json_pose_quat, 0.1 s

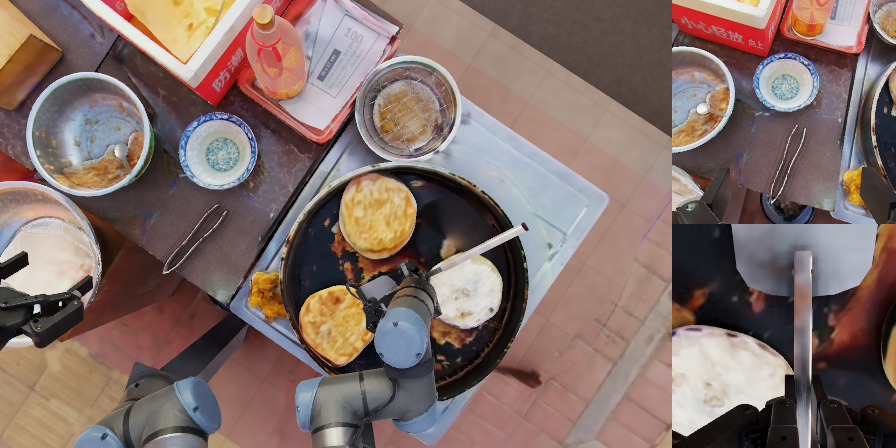R 503 -231 80, 26 -22 -94, 63 78 -1, 12. L 375 309 427, 47 -2 -88, 0 -100 2, 88. Camera 557 -31 953, -1 2 -100, 33 -94 -2
{"right": {"position": [0.503, -0.231, 0.080], "rotation": [0.159, 0.327, 0.930, -0.062], "gripper": 0.012}, "left": {"position": [0.375, 0.309, 0.427], "rotation": [0.009, 0.969, 0.000, 0.245], "gripper": 0.088}}

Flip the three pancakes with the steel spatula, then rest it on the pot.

{"right": {"position": [0.490, -0.220, 0.081], "rotation": [0.153, 0.328, 0.930, -0.060], "gripper": 0.000}}
